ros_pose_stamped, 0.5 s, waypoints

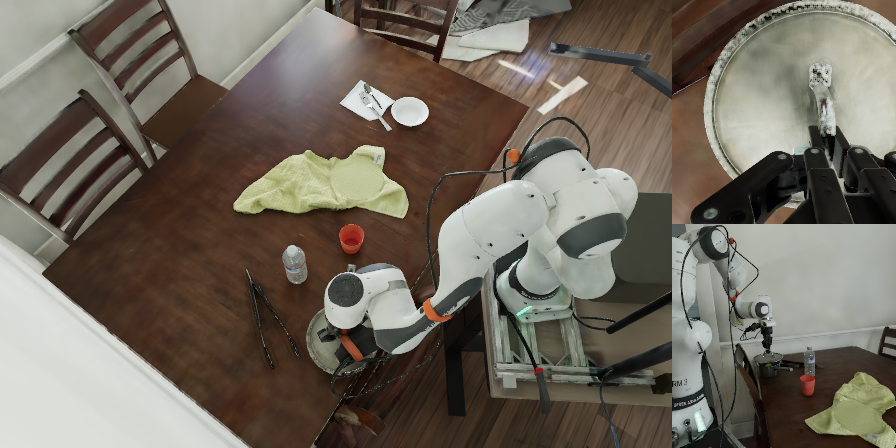R 509 183 163, 0 0 -100, 86 52 0, 12. Camera 502 484 1363, 3 -46 -89, -100 -7 0
pose: {position: {x: 0.5094, y: 0.1827, z: 0.1631}, orientation: {x: -0.491, y: -0.871, z: -0.002, w: 0.001}}
gripper: {position: 0.0121}

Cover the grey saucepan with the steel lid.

pose: {position: {x: 0.5177, y: 0.1878, z: 0.1329}, orientation: {x: -0.499, y: -0.867, z: -0.002, w: -0.002}}
gripper: {position: 0.0000}
